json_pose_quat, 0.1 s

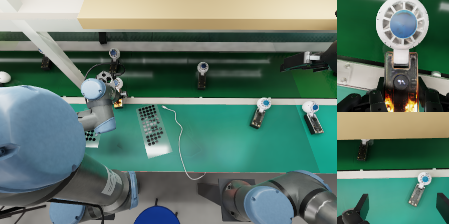R 370 -365 415, 45 0 -89, 0 -100 0, 88. L 478 276 40, 40 5 -91, 18 -98 2, 44. Camera 79 -2 764, 40 1 -92, 1 -100 0
{"right": {"position": [0.370, -0.365, 0.415], "rotation": [0.001, 0.973, -0.002, 0.232], "gripper": 0.088}, "left": {"position": [0.478, 0.276, 0.040], "rotation": [0.008, -0.974, -0.093, -0.207], "gripper": 0.044}}

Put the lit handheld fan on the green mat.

{"left": {"position": [0.425, 0.297, 0.030], "rotation": [-0.002, -0.973, -0.038, -0.227], "gripper": 0.004}}
